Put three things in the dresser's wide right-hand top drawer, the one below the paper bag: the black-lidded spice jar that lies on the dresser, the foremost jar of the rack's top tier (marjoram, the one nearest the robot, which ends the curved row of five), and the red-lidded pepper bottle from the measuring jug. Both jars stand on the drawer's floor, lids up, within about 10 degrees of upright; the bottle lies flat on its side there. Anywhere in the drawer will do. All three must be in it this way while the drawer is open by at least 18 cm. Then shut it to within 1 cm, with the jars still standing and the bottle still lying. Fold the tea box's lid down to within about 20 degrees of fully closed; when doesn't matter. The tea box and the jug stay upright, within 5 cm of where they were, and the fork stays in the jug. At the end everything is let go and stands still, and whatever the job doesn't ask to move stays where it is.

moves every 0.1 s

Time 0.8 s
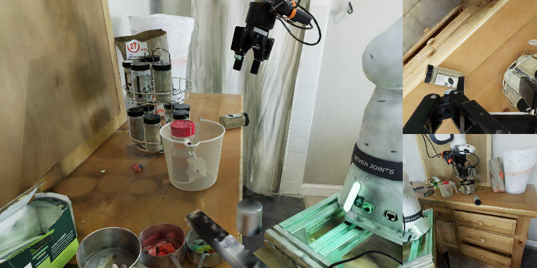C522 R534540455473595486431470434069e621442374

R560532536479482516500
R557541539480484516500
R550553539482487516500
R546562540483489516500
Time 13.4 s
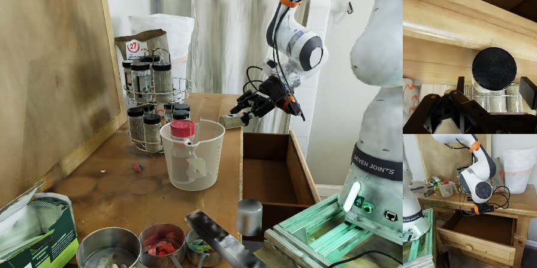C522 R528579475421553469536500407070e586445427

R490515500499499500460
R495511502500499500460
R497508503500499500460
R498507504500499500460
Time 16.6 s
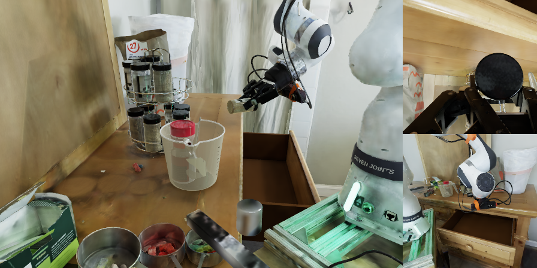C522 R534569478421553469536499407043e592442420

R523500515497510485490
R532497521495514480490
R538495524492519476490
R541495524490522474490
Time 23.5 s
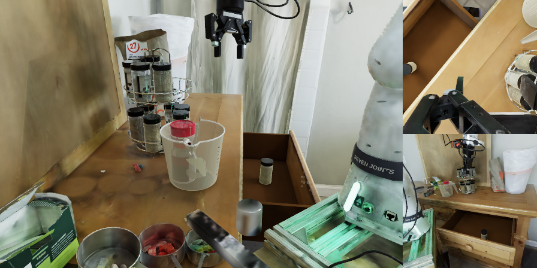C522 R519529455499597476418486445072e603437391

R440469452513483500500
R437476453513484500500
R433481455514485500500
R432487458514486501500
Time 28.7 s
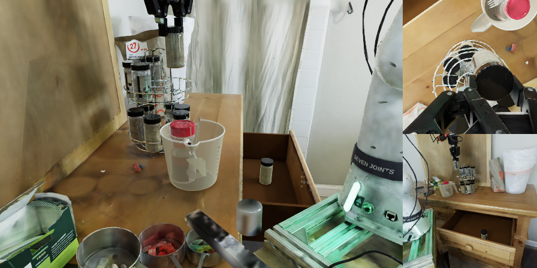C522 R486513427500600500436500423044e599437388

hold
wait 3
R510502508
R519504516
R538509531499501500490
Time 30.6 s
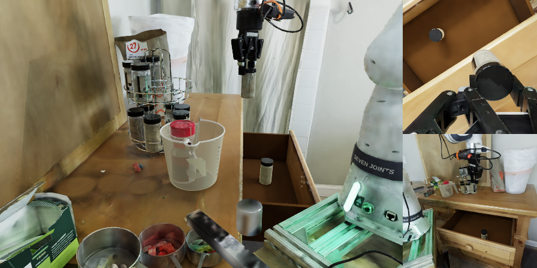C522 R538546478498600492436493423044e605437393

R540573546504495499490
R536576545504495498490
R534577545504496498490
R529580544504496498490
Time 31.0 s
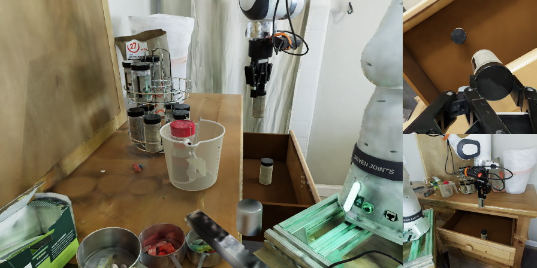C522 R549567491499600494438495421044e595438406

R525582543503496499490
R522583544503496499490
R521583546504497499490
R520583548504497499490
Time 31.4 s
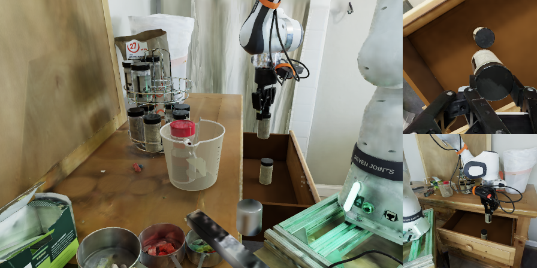C522 R557591503499600496440497420044e582445424

R519584548504497499490
R514582541503497499490
R510581535503497499490
R503572523503498500490
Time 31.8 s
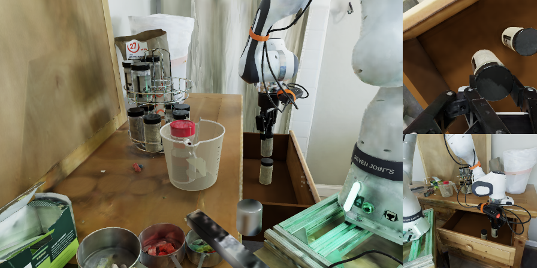C522 R563614513501600498441499419044e574459442

R498563515503498501490
R495546509
R494531507
R494515506
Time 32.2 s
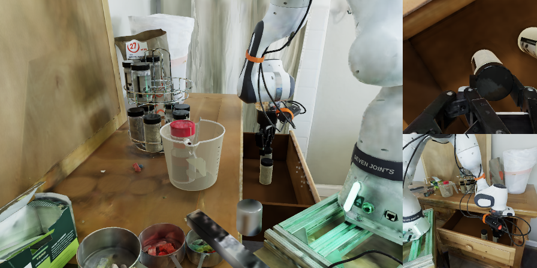C522 R564629515501600498442499419044e571470452

R494505505
R494499504
R495498502
R496499500
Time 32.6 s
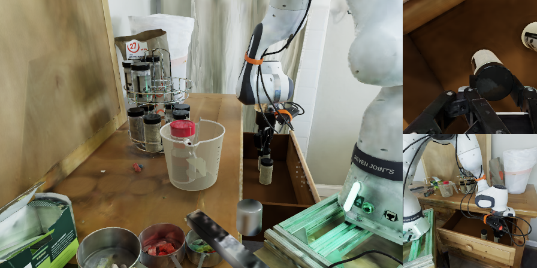C522 R562630517500600499442499418044e571471453

hold
R501499498
R502500497
R502500497
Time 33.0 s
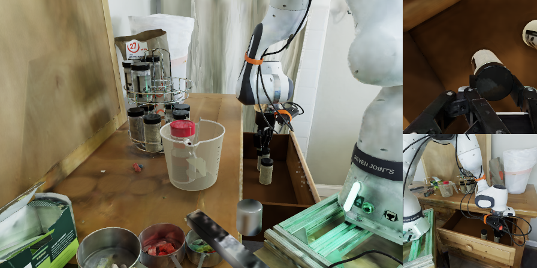C522 R562630517499600500443500418044e572471453

R501499497
R500499498
hold
hold
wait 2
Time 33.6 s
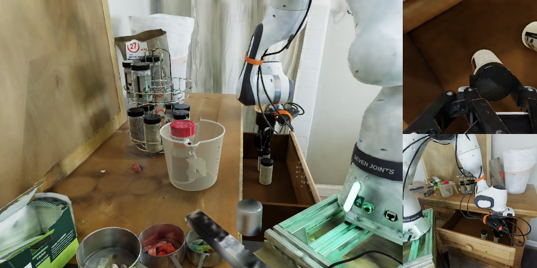C522 R563630517500600500443500418044e572471453

R500498499499500500518
R500498499499500500518
R500498499499500500518
R500498499499500500513
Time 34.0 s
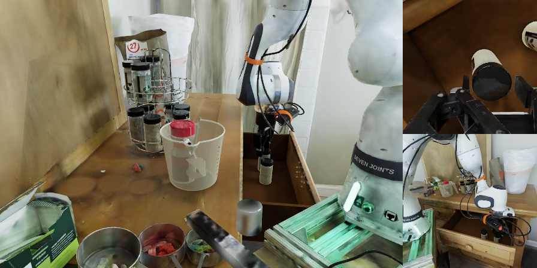C522 R562630517500600500443500418060e572470453

R500485499
R500473499
R498453491499499500500
R496436483498497500500
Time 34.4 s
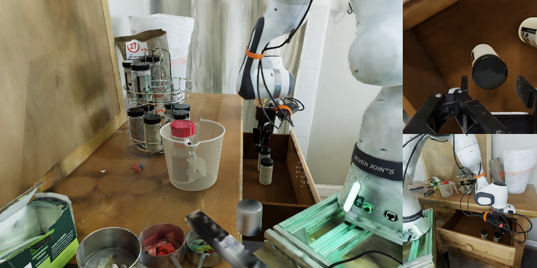C522 R561623517498600500443499418062e573466449

R491427465497492500500
R487423450496489501500
R484424438496487501500
R484426433496486501500
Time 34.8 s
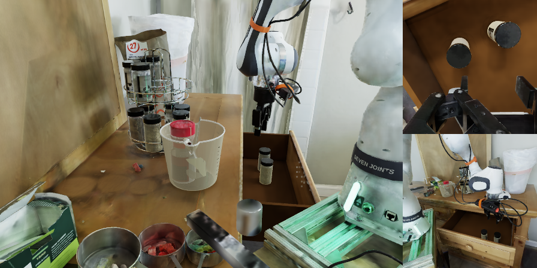C522 R556603506496600497452495412062e579451434

R484428431496485501500
R482430431497485501500
R479433430498484501460
R475437430499484501460
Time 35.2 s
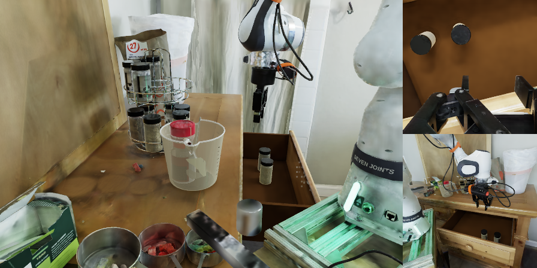C522 R549583486495600492468491406055e589440412

R470442429500483501460
R468446430500482501461
R464451430501481501471
R462456431502480501481
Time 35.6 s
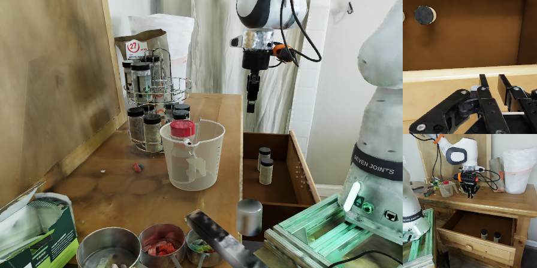C522 R538568465494599489489489401015e600437393

R459460432503480501491
R457462431502480502500
R454464431502481502500
R453465431501482503500
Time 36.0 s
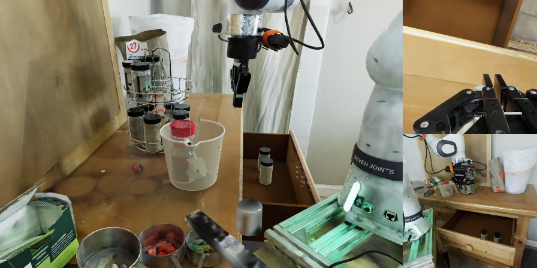C522 R525558443495599490513491401010e610438382

R451467432501482503500
R450469432500483504500
R447471432500483504500
R444472433499484504500
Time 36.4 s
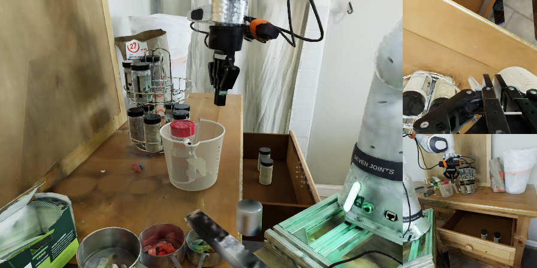C522 R512551422492599490535493406010e616440379

R441475432499484504500
R439478432498485504500
R436482432497486504500
R433487432496487504500
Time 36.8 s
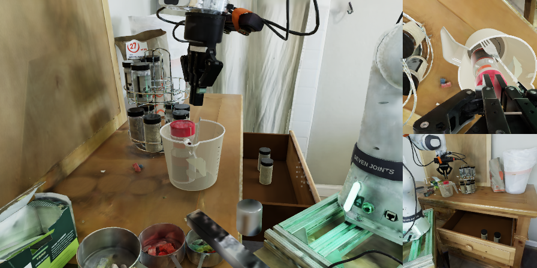C522 R498544400489599488552496415010e615439380

R428492432496488505500
R425496432495489506500
R424500431495489506500
R423502430494490506500
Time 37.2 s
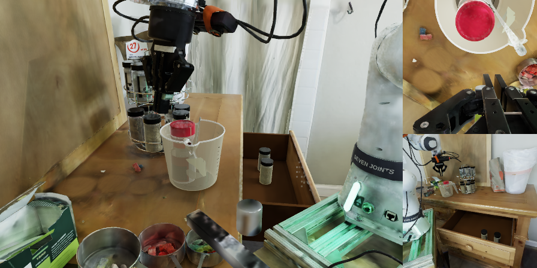C522 R484542382485598485563498422010e606437383

R422504430493491506500
R421504429492491507500
R421505428492491506500
R421506427492491506500
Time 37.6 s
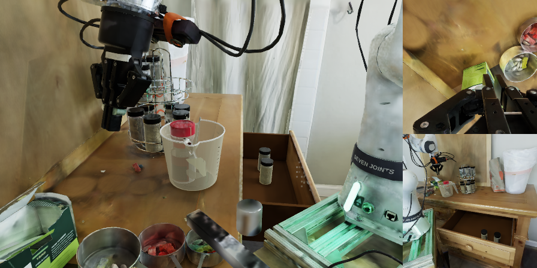C522 R465543359479595477574500432010e588438386

R421506427492491506500
R420507428492491506500
R429517437493492505500
R438527444494494504500
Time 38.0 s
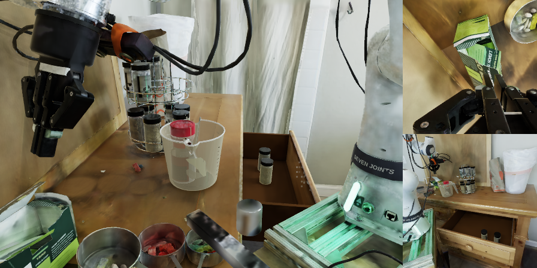C522 R449544338477592469581501442010e571441388

R457539462496497502500
R473545476497500501500
R484544487
R490539492
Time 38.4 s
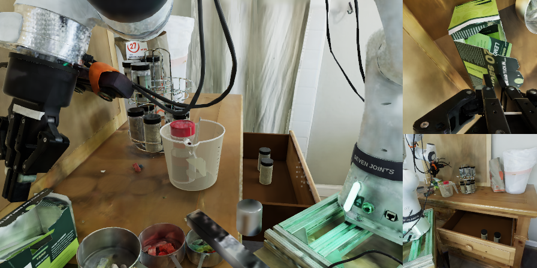C522 R444555331477591465583500444010e559447389

R494533494
R497529495
R497520495
R496513496
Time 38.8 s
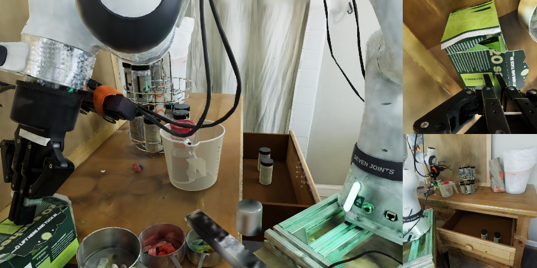C522 R445562330477591465583499444010e555449390

R494508497
R493506498
R493505499
R493506499
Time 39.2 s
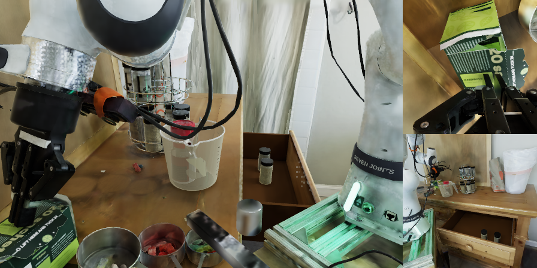C522 R444563330476591465583500444010e555449389

R494505498
R495505498
R496502498
R496500499
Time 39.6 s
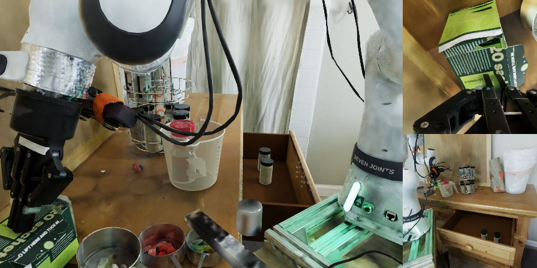C522 R444564329476591465582500443010e554450390

R496498500
R497498501
hold
hold
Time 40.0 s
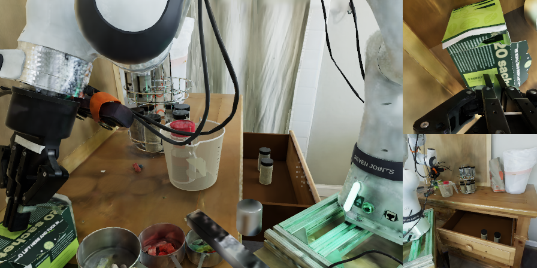C522 R443564329475590465582500442010e553450389

hold
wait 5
R502489501
R501477501
R512467516497500500540
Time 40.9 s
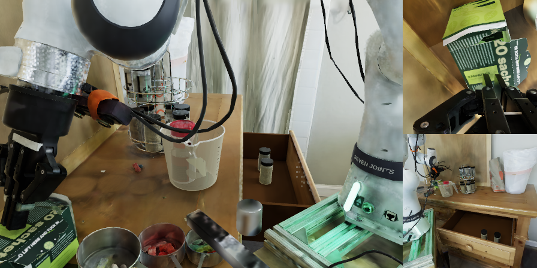C522 R442562329476590465582500443011e555449390

R524461532494501500540
R540467552491501501540
R554476567490500502540
R564485575491501504540
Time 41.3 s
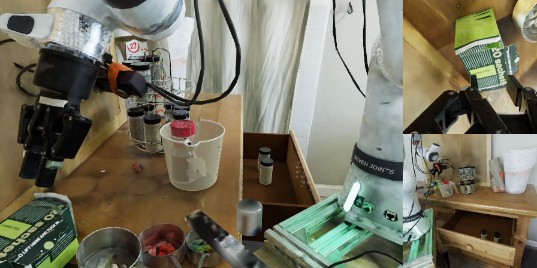C522 R448553342476586455581492441046e565444392

R568490576492502505539
R570489573494505507529
R571488571495507509520
R573485569497509511510
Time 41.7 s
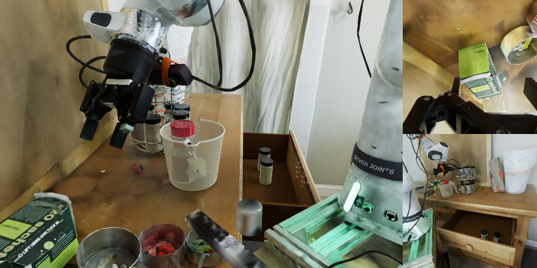C522 R463550363470579447578489439080e583438388

R574483568498511512500
R575482567499513512500
R575481565499515513500
R572482562499515513500
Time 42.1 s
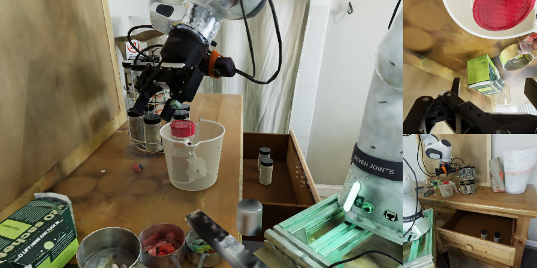C522 R480545383457574448571492430080e604438380

R569483558500515513500
R558486547500513512500
R548489537501511511500
R533494522501507508500
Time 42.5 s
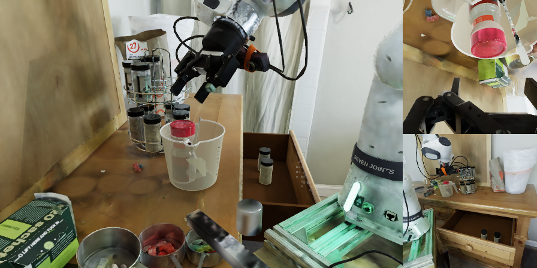C522 R494541397445569452563496422080e620442372

R521498513502505506500
R513501507502503504500
R508503506502502503500
R506504506502502503500
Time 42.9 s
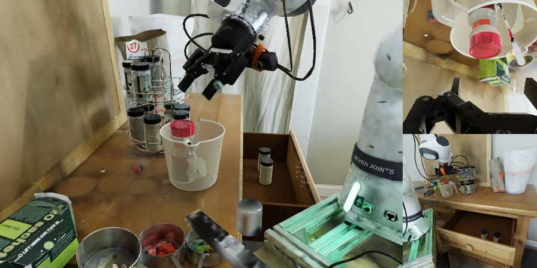C522 R497540398443568453561498421080e624444370

R506504506501502502500
R505503506501502502500
R504502504
R502500502
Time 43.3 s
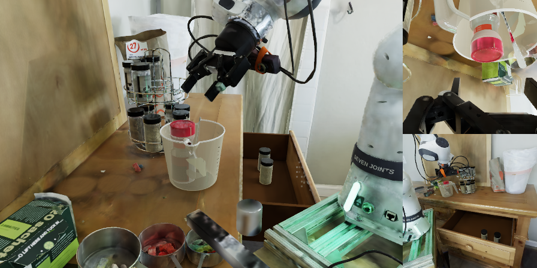C522 R498541400441567455560499420080e625445368

hold
hold
hold
hold
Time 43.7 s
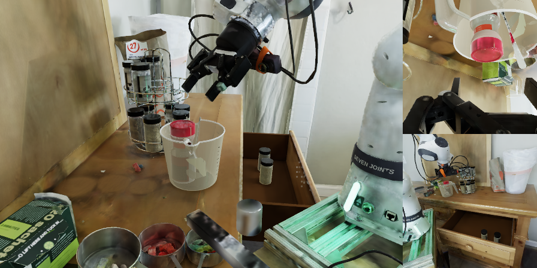C522 R499541400440567455560500420080e625445367

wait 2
R495509496
R490517493
R487525491
R485530491
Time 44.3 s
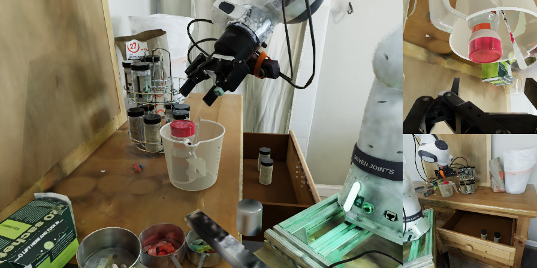C522 R497543397440565454560499420080e623444368

R485531492
R485529494
R486525496
R485522497
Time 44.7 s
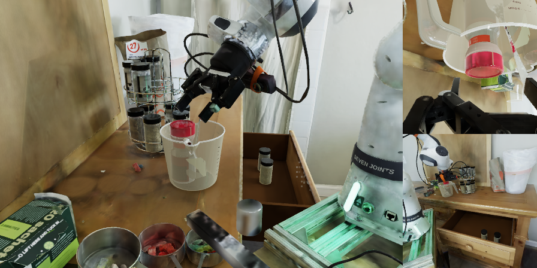C522 R495550395440566454560499420080e617441373

R485519498
R486518498
R488514499
R490510500
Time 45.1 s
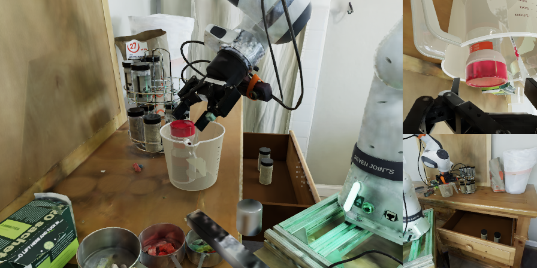C522 R493554394440565454560499420080e612439376

R492507501
R493505501
R494504501
R494504501
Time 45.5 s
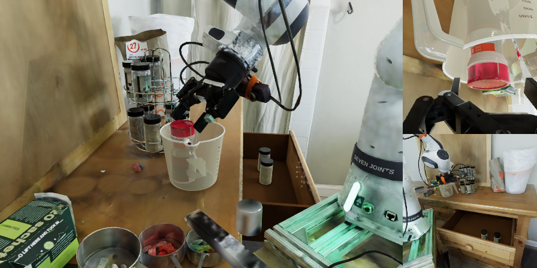C522 R492555394440566454560499420080e611439377

R495504501
R496503501
R498502501
hold
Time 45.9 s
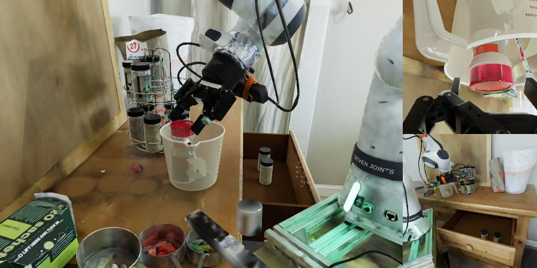C522 R491556394441567455560499420080e609438378

hold
hold
R501498501
R501498501
hold
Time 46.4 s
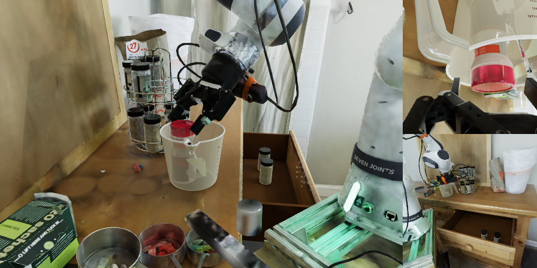C522 R491556394441567455560499420080e609438379

hold
hold
hold
hold
R501499499500500500460
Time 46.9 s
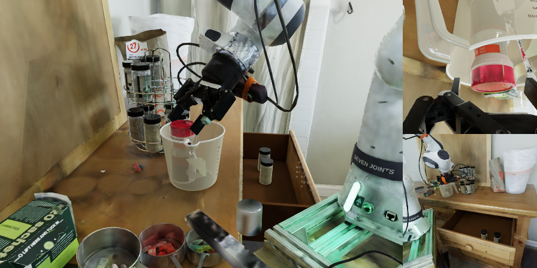C522 R491556394441567455560499420079e609438379

R501499499500500500460
R501499499500500500460
R501499499500500500460
R501500500500500500460
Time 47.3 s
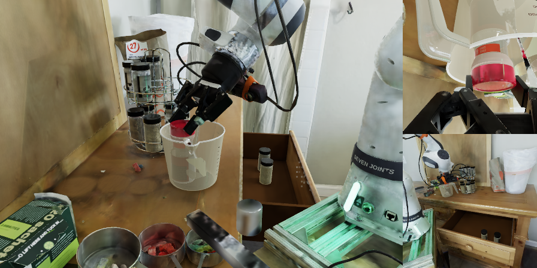C522 R491556394441567455560500420052e609438378

R501500499500500500460
R503488499500500500460
R505475499500500500460
R507458499
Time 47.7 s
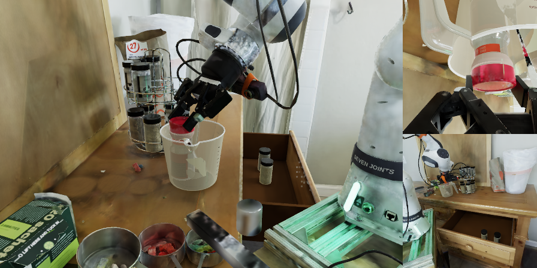C522 R491553394440567455560500420052e612439377

R510446498
R512433498
R513426499
R513429500
